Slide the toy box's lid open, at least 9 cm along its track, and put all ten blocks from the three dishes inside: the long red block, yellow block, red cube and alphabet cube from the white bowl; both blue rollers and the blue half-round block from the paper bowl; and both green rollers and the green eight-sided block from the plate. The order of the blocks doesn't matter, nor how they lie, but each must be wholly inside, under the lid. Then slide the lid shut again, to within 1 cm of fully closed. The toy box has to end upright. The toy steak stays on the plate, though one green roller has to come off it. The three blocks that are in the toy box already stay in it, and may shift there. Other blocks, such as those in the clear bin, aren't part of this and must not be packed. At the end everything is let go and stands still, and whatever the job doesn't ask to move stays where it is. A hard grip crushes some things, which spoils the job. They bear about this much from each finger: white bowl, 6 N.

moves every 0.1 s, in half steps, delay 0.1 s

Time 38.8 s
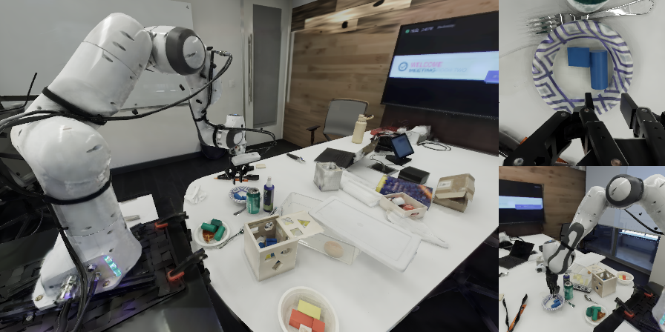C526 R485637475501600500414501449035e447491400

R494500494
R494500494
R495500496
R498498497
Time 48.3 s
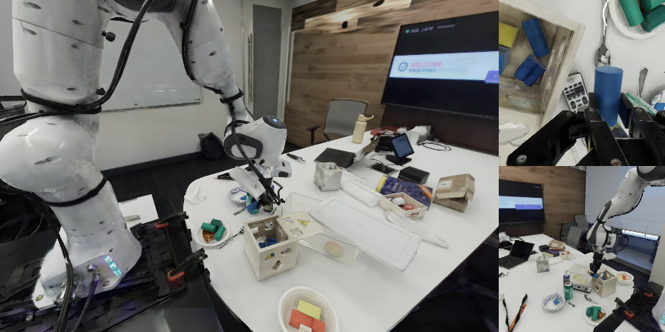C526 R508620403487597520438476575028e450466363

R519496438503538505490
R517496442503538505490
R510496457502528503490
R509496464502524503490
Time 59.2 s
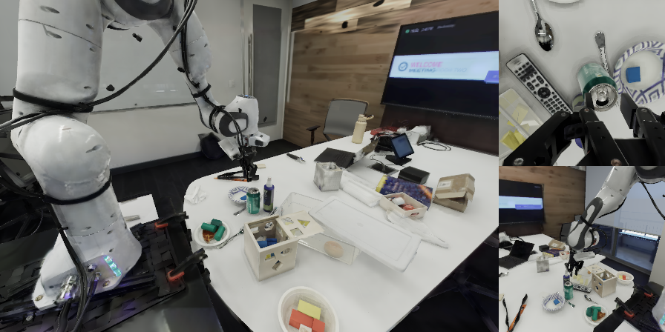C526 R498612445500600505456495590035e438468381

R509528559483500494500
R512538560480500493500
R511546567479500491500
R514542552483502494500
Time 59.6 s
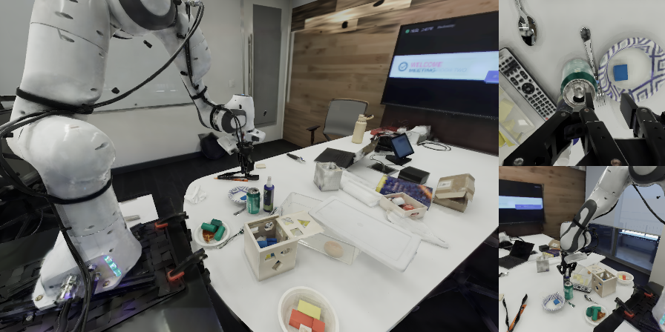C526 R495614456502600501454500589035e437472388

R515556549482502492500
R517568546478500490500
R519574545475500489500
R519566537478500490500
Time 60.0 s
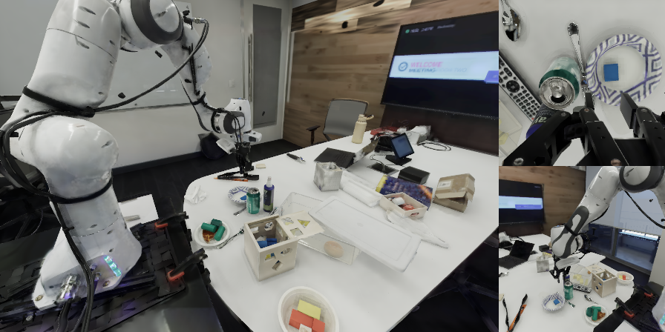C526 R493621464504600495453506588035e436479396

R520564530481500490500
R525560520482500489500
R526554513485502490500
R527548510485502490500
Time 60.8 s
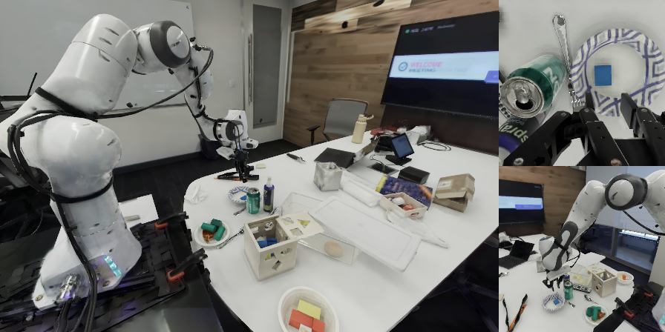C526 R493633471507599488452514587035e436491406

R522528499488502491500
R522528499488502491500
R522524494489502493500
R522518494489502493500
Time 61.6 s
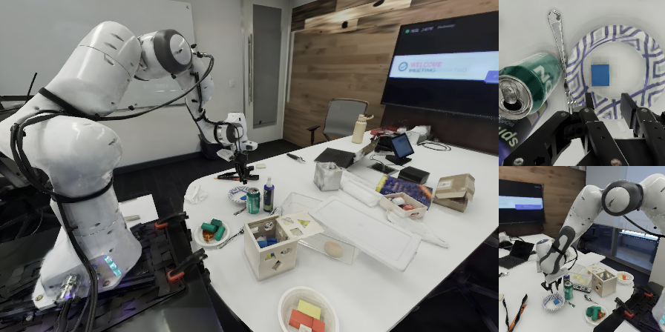C526 R493636473508599485452517586035e436494408

R517508490493502495500
R511508496495502496500
R504506500
hold
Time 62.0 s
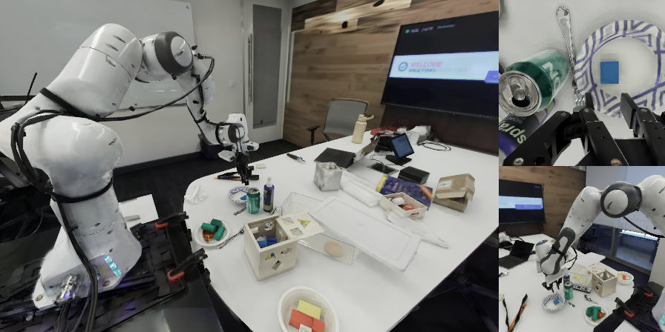C526 R496637472511598482453521586035e436496409

hold
hold
R499496498
R499496498
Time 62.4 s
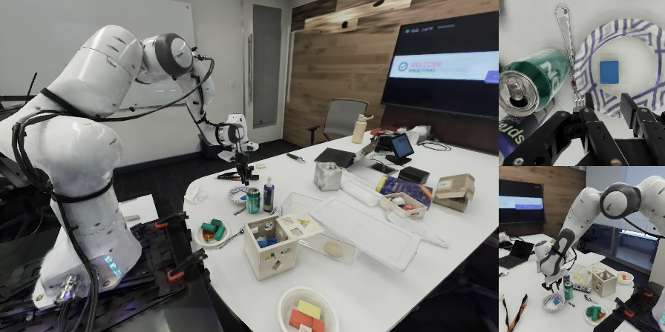C526 R496637472511598482453521586035e436497410

R499496498
R499496498
R499496498
R498496497
R498498497
R498498497
R496498498
R496498498
R498498497
R496498498
R496498498
R493526500499492503506
R488556503498484504506
R488562507498482504500
R492580509499486503500
R499584514503490501500
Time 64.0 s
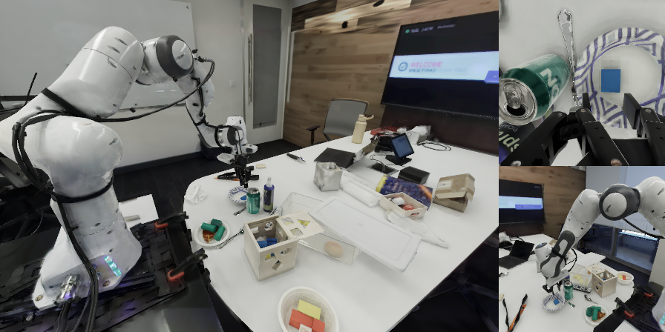C526 R493642470510597480449522583041e436499411

R506584518504492500500
R509576520504494500500
R509566520504494500500
R510550522505496501500
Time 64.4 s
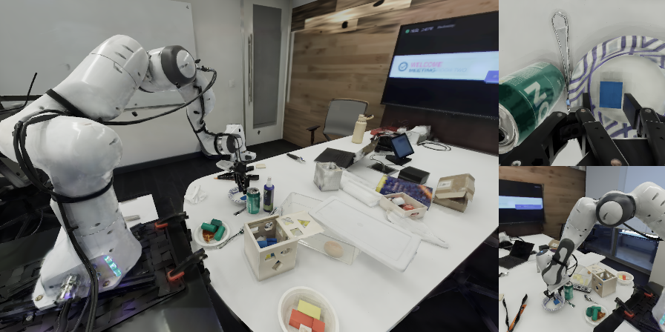C526 R492651469511597480448523582041e437504413

R510544522505496501500
R509540523505496501500
R508540521505496501500
R507542519505496501500
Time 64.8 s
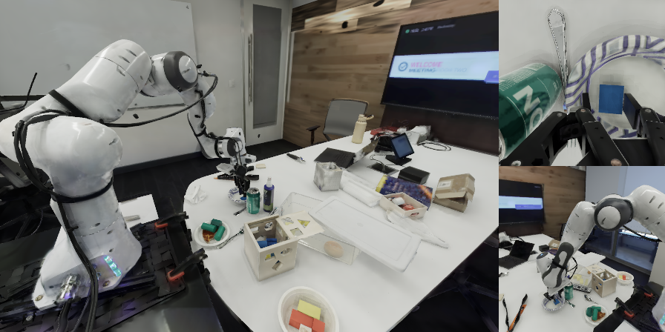C526 R493654469511597480447523582041e437507414

R507544519505496501500
R507544519505498501500
R507540519505498501500
R507534519505498501500
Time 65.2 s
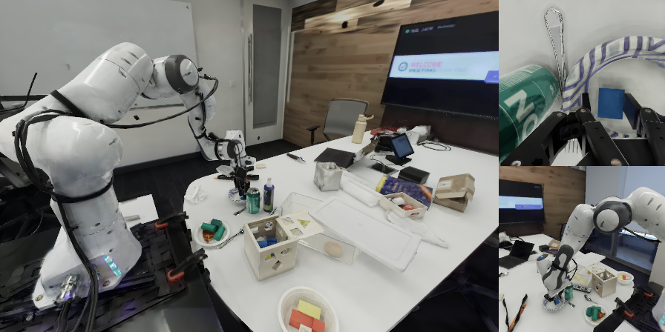C526 R493656469511597479447524581041e437508414

R507528519506498503500
R507524519506498503500
R507526519506498503500
R506522515
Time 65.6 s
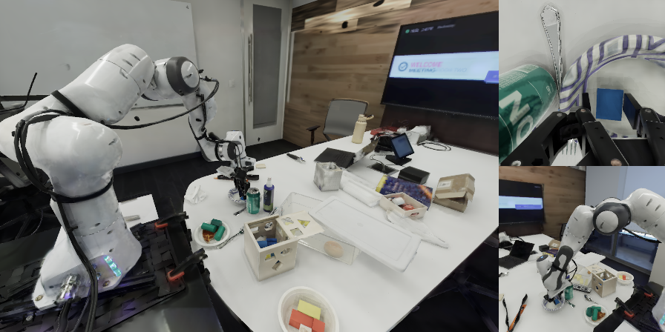C526 R493658470511598481447522582041e438510415

R504518511
R500508507
R499502505
R497496502
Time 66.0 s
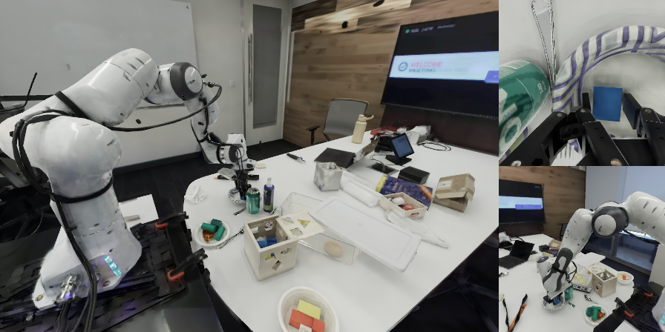C526 R494661471511598482446521581041e440512415

R496494500
R496494498
R496496498
R498496497
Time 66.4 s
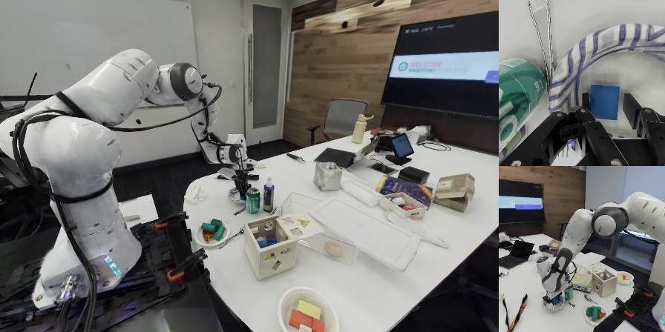C526 R494661472510598483446520582041e440513415

R498496497
R498496497
R498496497
R498496497
R498496497
R498496497
R498496497
R498496497
R498496497
R497496495
R497496495
R500498496
hold
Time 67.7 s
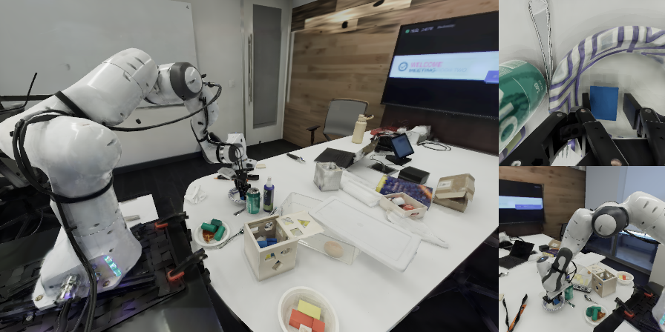C526 R493660472510598483446520582041e440512415

hold
hold
hold
hold
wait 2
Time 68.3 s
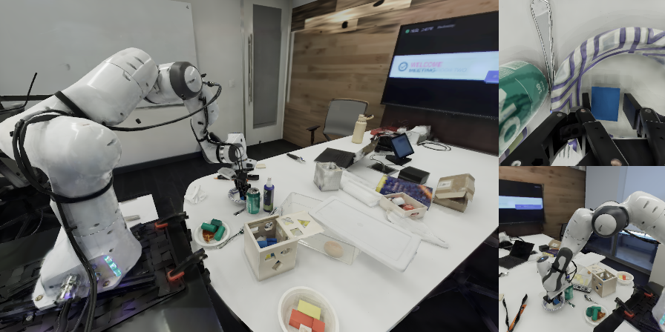C526 R493660471510598482446520582041e439512415

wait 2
R501500502499500498460
R500500500499500498460
R501500502500500500463
R501500502500500500470
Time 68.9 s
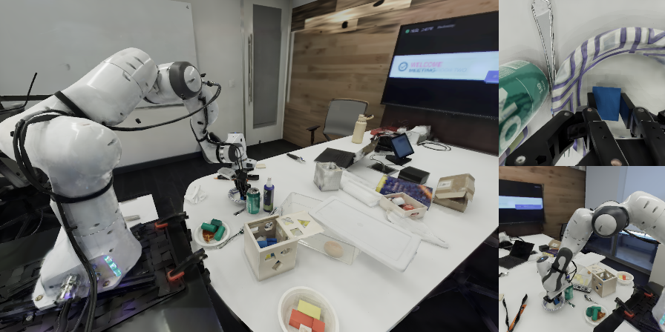C526 R493660471511598482446521581030e439512415

R500500500500502500470
R500500500500502500470
R501500502
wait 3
R501456502
R501410502
R500368500499498503490
R494342494499494505490
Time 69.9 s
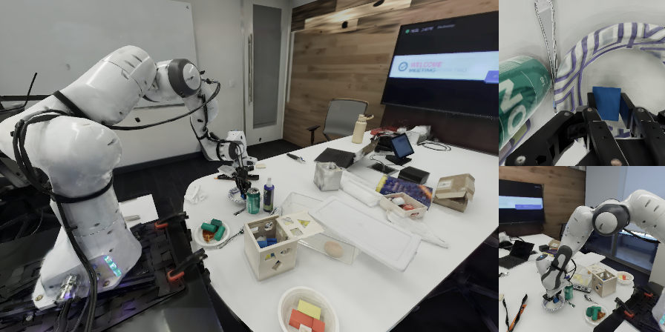C526 R495653473510598482447521582030e438507413

R492334479497490506490
R492336463496486509490
R500358428495482512490
R507380401495478515490
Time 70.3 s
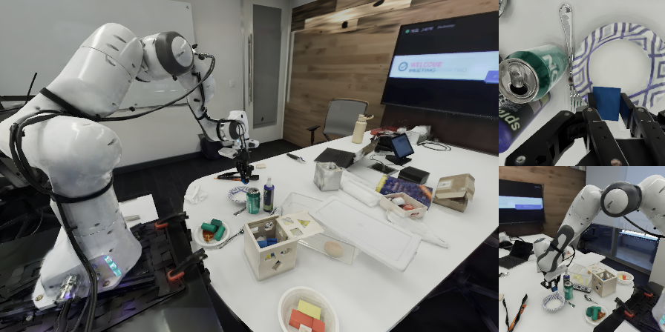C526 R495629472507598481443520580030e437492406

R513422384493478516490
R516454377495478515490
R517478382495478515490
R506492415497482511490
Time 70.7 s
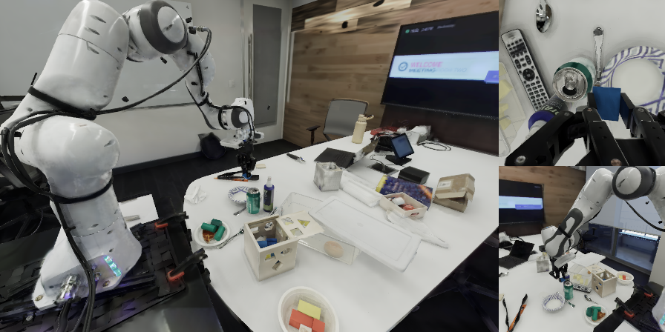C526 R498618456501598478436518575030e438481398

R506498423499482510490
R508498422499482510490
R511500412499480510490
R512498433500484507490
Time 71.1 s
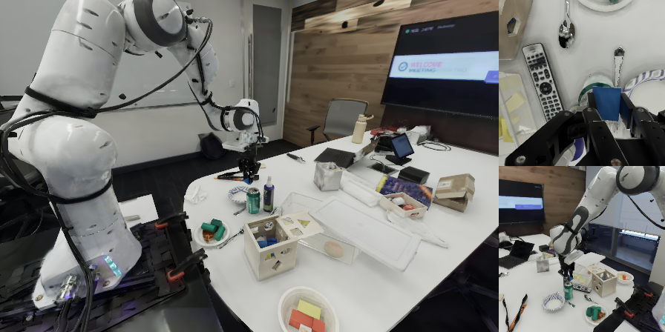C526 R499619444497597475431516570030e440478393

R516498428501484506490
R517498425501482506490
R519500413500480507490
R518498432500484504490
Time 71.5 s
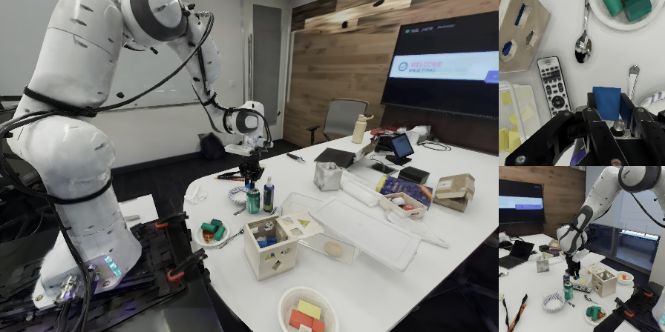C526 R501619433493596474426513567030e442476389

R521498428500484504490
R523498424500482504490
R525500411501480506490
R522500430500482504490
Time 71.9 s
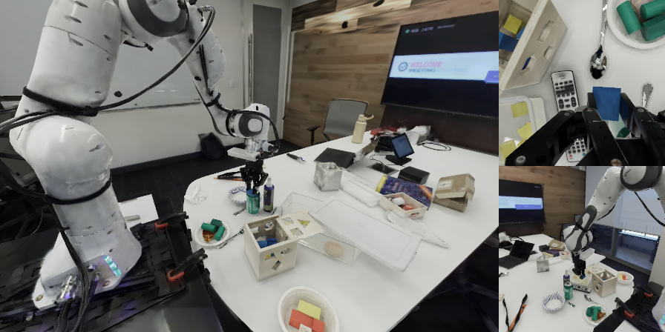C526 R503620422490595472423510563030e444474386

R524498426500482504490
R525498423500482504490
R525500411500480504490
R520498431499484503490
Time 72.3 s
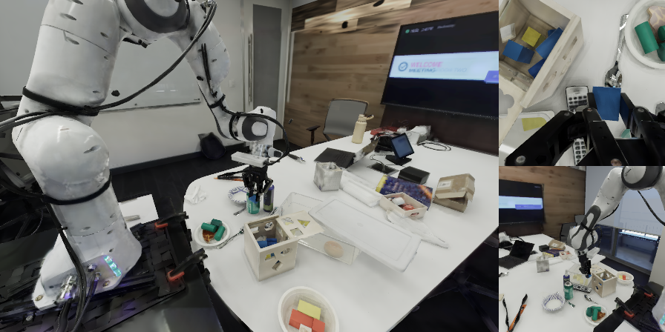C526 R506620411487595471419507559030e446473382

R522498427499482503490
R523498424500482504490
R526500413499480505490
R523498431500482504490
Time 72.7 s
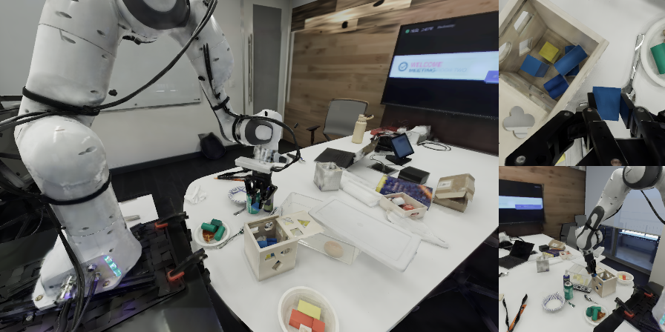C526 R508621400484594469416504554030e448472379

R524498426500482504490
R522498422499482505490
R523498417499480505490
R520498431499484505490
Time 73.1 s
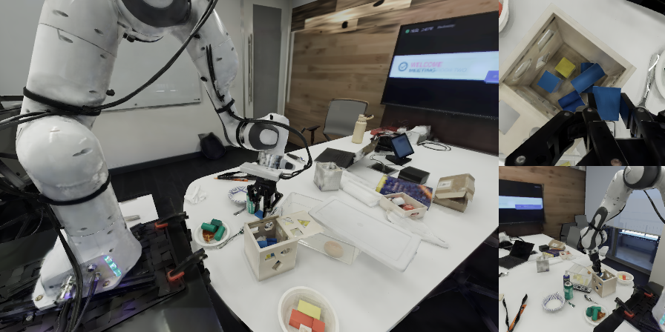C526 R511621389482593467413501550030e450472376

R519498438500484504490
R517496446499484503490
R516496452499486503490
R513496455499486503490
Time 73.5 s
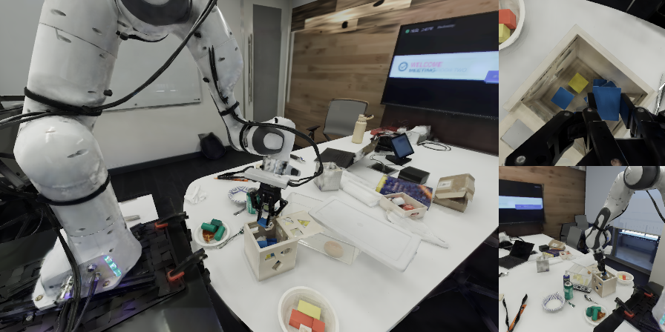C526 R513621381481592465412499547030e451472374

R513496462499488503490
R513496467499488503490
R512496470498488501490
R512498472500488500490
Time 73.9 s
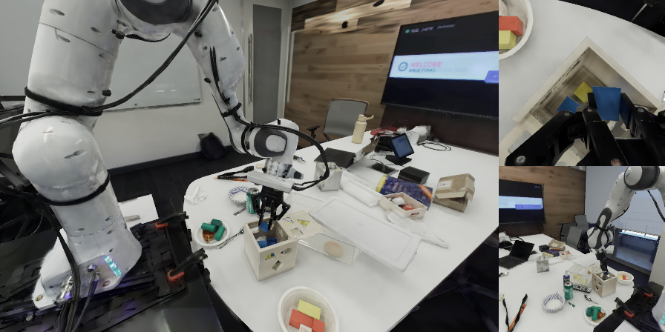C526 R514621377480591465411497545030e452472373

R512498472500490500490
R512498472500490500490
R510498478500490500490
R510498485500490500490
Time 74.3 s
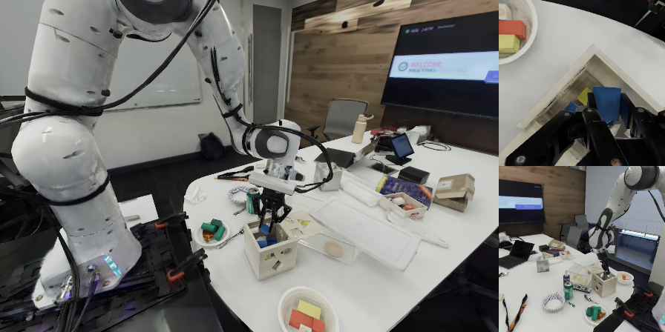C526 R514621374479591464410497543030e453472372

R508498491499492498490
R508498491499492498490
R508498491499492498490
R509498492499492498490
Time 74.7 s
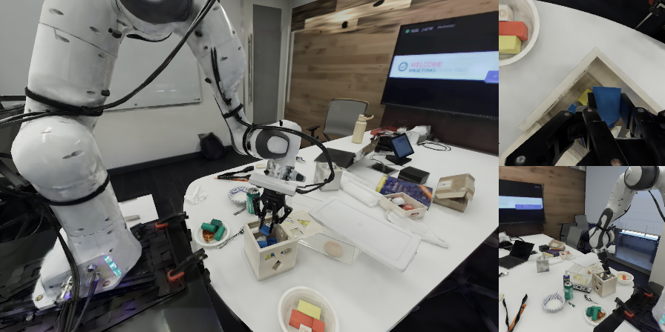C526 R515621373480591464410497542030e453472372

R508498493
R505500497
hold
hold
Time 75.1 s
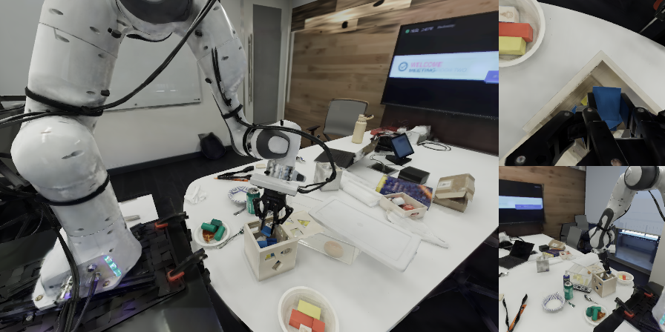C526 R515621372480591462409497540030e453472372

R501500506
R499500505
R498502504
hold
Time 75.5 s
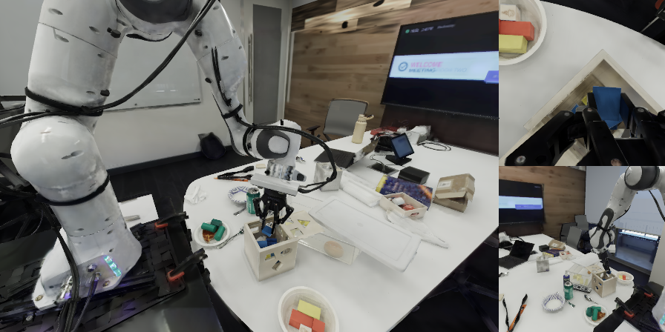C526 R516621372481591463408497540030e453472372

hold
hold
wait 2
R503530501
R503560501
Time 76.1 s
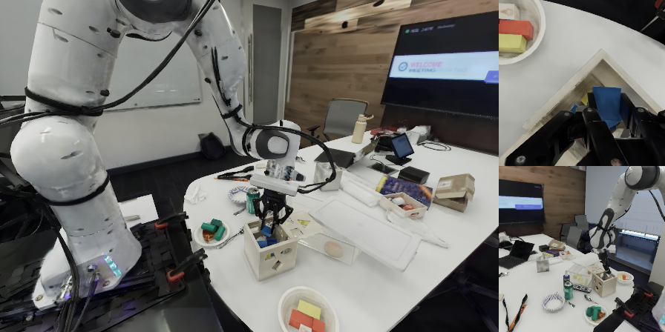C526 R515621372481591463408497540030e453472372

R504558500
R503578498
R503586498
R505574501
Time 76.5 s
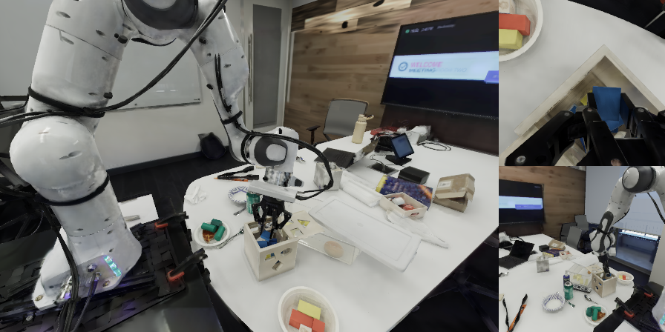C526 R514629372482591464408497539030e456475373

R505572501
R509568504498506501490
R509558504498506501490
R509554504500508500490
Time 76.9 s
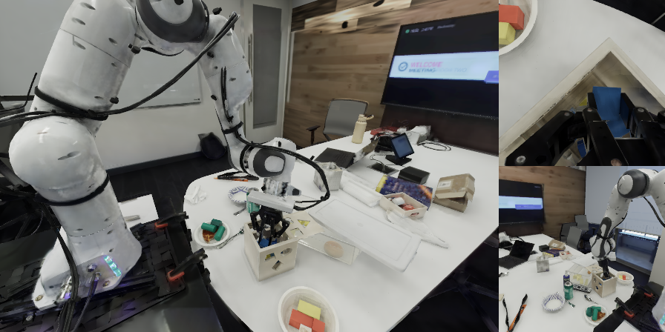C526 R514636371482591463407497537030e460480376

R507550505499508498490
R507540505499508498490
R506538506497508499490
R506536506498508501490
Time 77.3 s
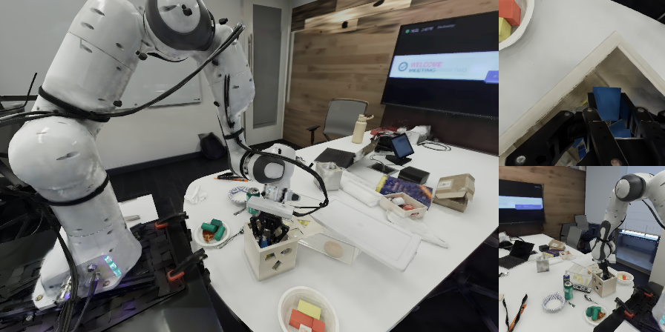C526 R514640371482591463407497538030e462483377

R506536506498508501490
R505538504500506500490
R504538502499506498490
R504538502499506498490
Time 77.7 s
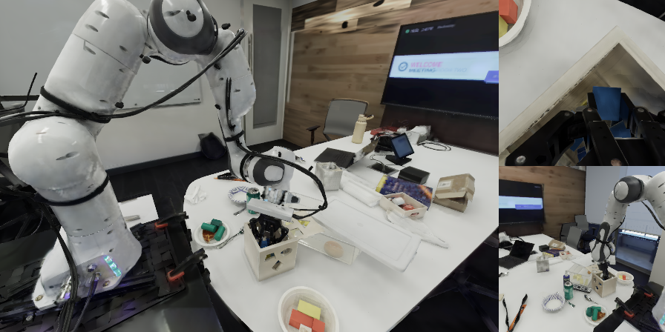C526 R513643371482591463407497538030e463484377

R504532502498508501490
R505528504498508501490
R505522504498508501490
R506520503497508499490
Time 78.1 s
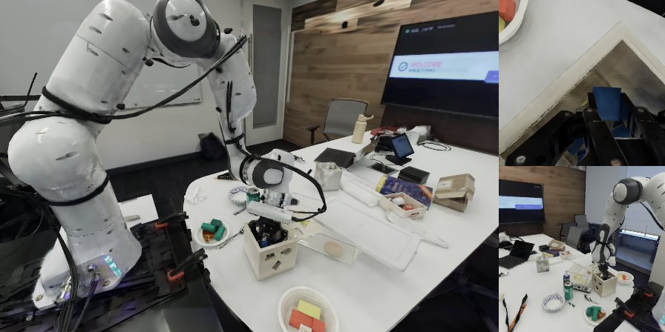C526 R513645371482591463407497538030e464485378

R506520503497508499490
R506518503497508499490
R505518504
R504514502
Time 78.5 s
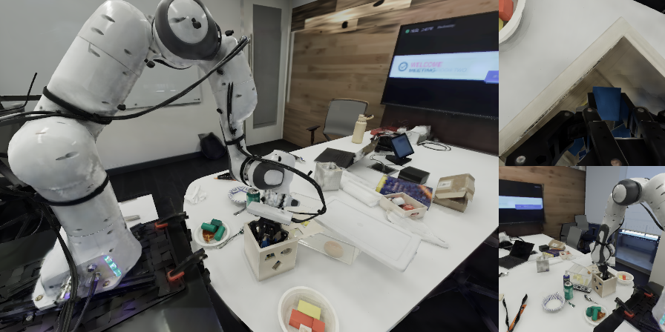C526 R514646371481591464408497540030e464487378

R501506502
hold
R498494501
R497492499
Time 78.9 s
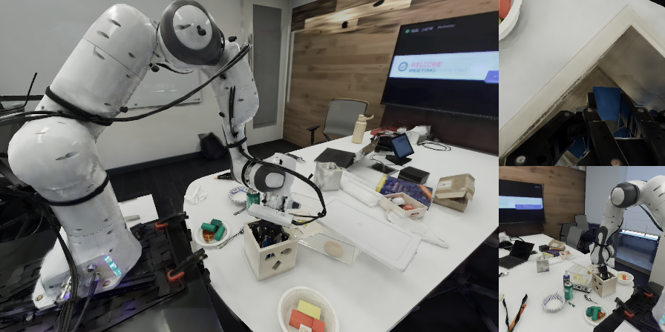C526 R514648372481591464409498541030e465489379

R496492498
R497492495
R499494494
R500494496
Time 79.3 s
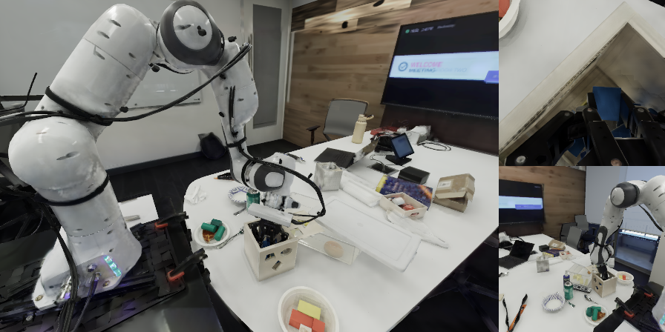C526 R514648372481591463409497541030e465489380

R500494496
R499494498
R498494501
R498496501
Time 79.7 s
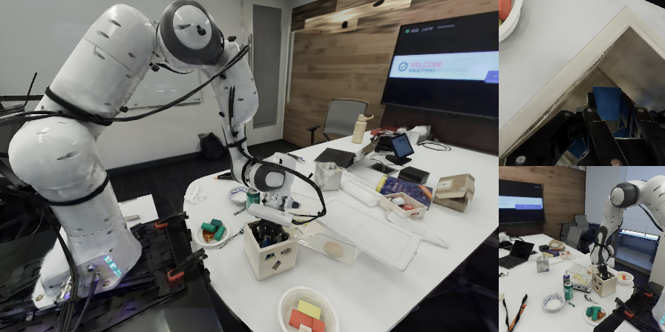C526 R514647371481591463409498541030e465488380

R497496499
R497498499
R496498498
R496500498
hold
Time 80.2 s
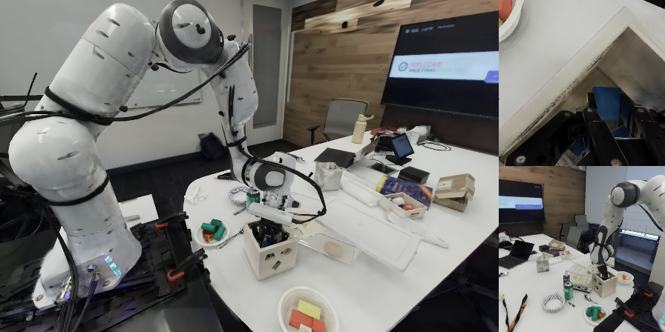C526 R514647371481591463409498541030e465488380

hold
hold
hold
hold
R503500501502498499514
